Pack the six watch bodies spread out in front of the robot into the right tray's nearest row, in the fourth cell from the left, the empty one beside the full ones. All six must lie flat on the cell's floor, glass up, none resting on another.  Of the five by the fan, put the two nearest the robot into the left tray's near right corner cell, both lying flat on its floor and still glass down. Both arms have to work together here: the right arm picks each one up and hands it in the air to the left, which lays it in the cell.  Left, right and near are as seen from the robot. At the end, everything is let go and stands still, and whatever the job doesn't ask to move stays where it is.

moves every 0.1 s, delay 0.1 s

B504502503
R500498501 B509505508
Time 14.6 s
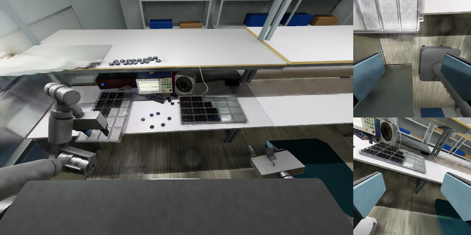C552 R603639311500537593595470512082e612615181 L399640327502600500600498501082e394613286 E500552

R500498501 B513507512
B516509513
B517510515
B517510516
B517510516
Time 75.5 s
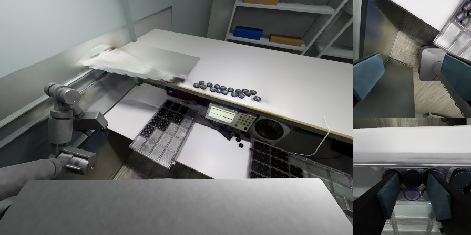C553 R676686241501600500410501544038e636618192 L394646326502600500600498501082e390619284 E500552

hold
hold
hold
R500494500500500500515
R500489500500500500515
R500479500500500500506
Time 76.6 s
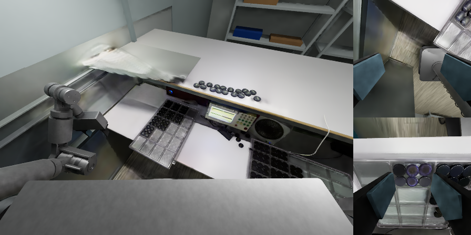C553 R676674241500600500410500544052e640614191 L394646326502600500600498501082e390619284 E500552

hold
hold
R495500504500495500495
R491499507499490500495
R482497515498478500492
R474496522498467500494
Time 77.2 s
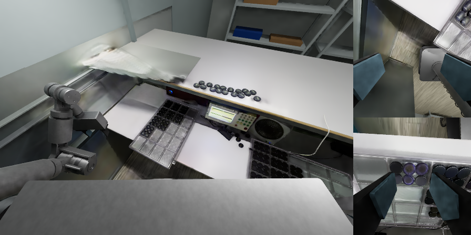C553 R673674244501600499406501533046e641613192 L394646326502600500600498501082e390619284 E500552

R468496527498460499500
R465495529497457499500
R464495531497456499500
R465495532497455498500
R463497533497456496500
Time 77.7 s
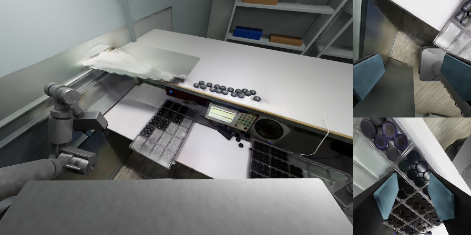C553 R655672258504600495410502457043e648611200 L394646326502600500600498501082e390619284 E500552

R464497537498457493500e506509543
R461498542499457490500e499516553
R459498546500458488500
R458499550501458484500
R457500553502459481500
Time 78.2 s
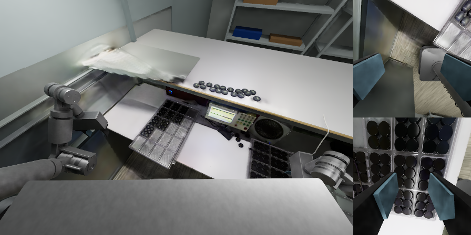C553 R635671279525597502472509405043e648616225 L394646326502600500600498501082e390619284 E500552

R456501553503460480500e465523553
R455502554504460480500e463520544
R454503553503460480500
R456502553503461480500
R464505549503467483500
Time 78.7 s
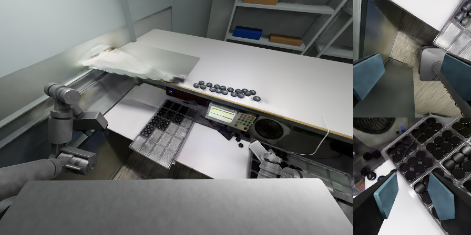C553 R612672307546581536550509414043e633624251 L394646326502600500600498501082e390619284 E500552

R471509545503472485500e485501518
R487518539502481490500e491501509
R499527533501490495500
R508521523500496497500
R507514514
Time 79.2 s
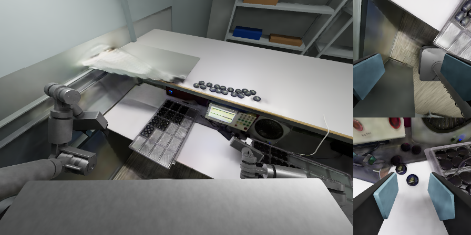C553 R603681328543571556579500439043e628624260 L394646326502600500600498501082e390619284 E500552

R504507506
R501502501
hold
hold
R503504503
R505508505
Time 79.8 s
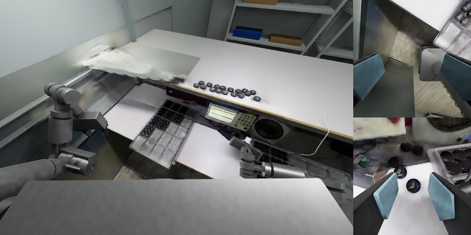C553 R604684331543571556580499439043e628623261 L394646326502600500600498501082e390619284 E500552

R506513505
R504516504
R502512502
R501508500
R501505500
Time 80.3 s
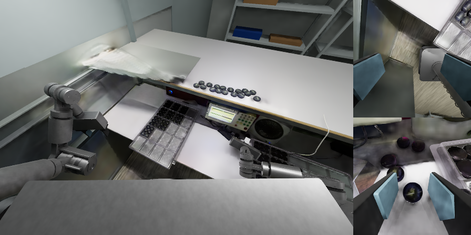C553 R607689333544571556579499439043e628623261 L394646326502600500600498501082e390619284 E500552

R500502500
R500501500501500500480
R500500500501500500480
R500500500500500500490
R500500500500500500495
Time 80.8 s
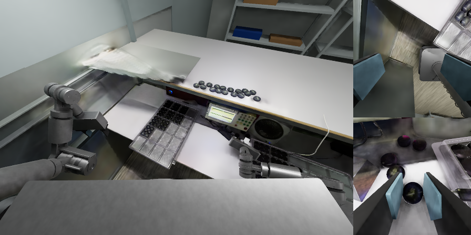C553 R607690334543570557579500439028e628624261 L394646326502600500600498501082e390619284 E500552

R500500500500500500495
R500500500500500500495
R500500500500500500505
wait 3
R499493498 L507500498502502499495
R498486496 L515501497503504497495
R494472493 L533502493506508494492
R491459490 L547501490510511493492
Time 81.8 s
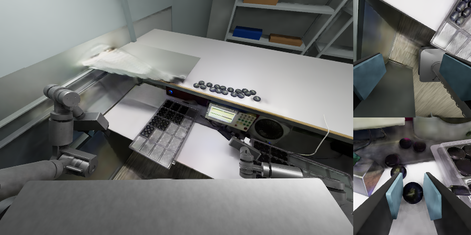C553 R605686332543571556580499440028e628623261 L399646325505600504600495497077e394621282 E500552

R480459489499495503500 L558502486512515491492
R470464489499491506500 L565503485513517489492
R456475490499486510500e498496490 L567504486510517489492
R470490495499490507500e497489485 L551503485504510491492e572486460
R493498496 L517498490502501496492
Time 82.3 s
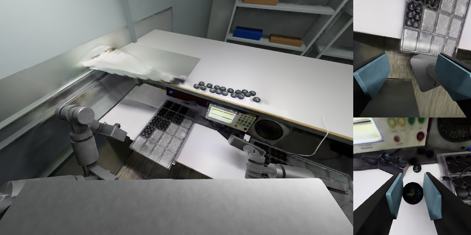C553 R596665334527575561588506453028e634617267 L433643324523595520594483469064e428622272 E500552

R474493495499492506500 L529500493504508496492
R474492495499491506500 L528500493504508495492
R495496498 L506498493503501498492
R473495495499491506500e497480489 L528499492507506495492
R472494495499491506500e496479489 L528499490507506495492
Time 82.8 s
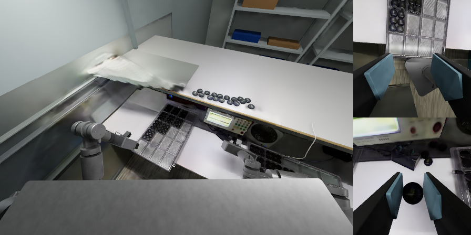C552 R580674334515577562591513461028e627618264 L439654326533591525588480458051e425627261 E500552

R464494493498488508500 L536500485508509494495
R445492491497481512500 L556500485512514490500
R437490490497478514500 L566502480512517489500e485505462
R438490491498478514500e498500504 L564502481512516490500e477509472
R437490491498478515500e495501506 L564504480513517490500
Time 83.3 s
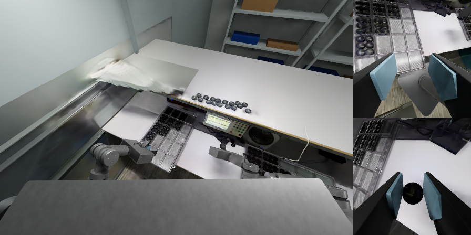C551 R561680328479580557595531492027e634620263 L474663318554577534573478435045e431633239 E500552

R436490491497479515500 L563505483512516490500
R437491491498479514500 L561506486511514491500e482505499
R443491493499481513500 L553514495507510494500e483505513
R450493493498482511500 L543523503504506498500
R465493496499488508500 L528518507
